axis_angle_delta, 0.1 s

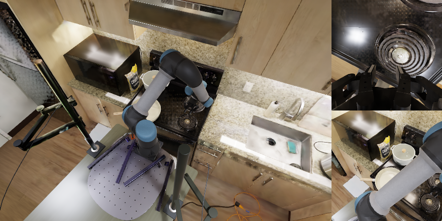R 508 -91 185, -37 18 -91, 31 -90 -30, 38. Camera -435 -337 1446, 55 27 -79, 44 -90 0

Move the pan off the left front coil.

position: -0.5 11.2 1.8; rotation: -0.84 -0.43 -0.33 8.9; gripper: 3.8
